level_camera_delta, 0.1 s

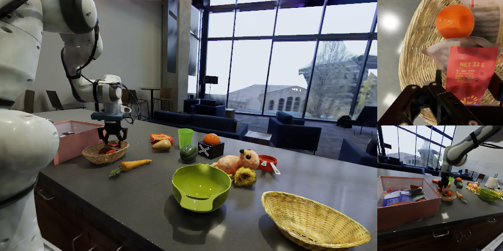R -365 333 870, 0 100 -9, -100 0 -3, 61. Camera 382, 1 23 97, 100 -4 0

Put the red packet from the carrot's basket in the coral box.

R499499499500500500493
